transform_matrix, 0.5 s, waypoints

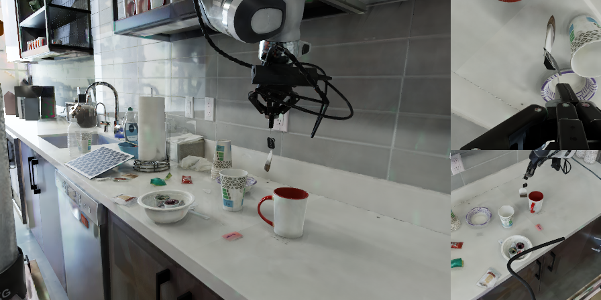R 624 109 282, 28 29 -91, -73 68 -1, 1. Camera 29 -424 366, 63 75 -20, 77 -63 3
matrix: -0.617 -0.733 0.285 0.624 -0.674 0.680 0.289 0.109 -0.405 -0.014 -0.914 0.282; gripper: 0.001

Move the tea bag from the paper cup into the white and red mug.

matrix: -0.613 -0.741 0.274 0.623 -0.674 0.671 0.309 0.028 -0.413 0.005 -0.911 0.278
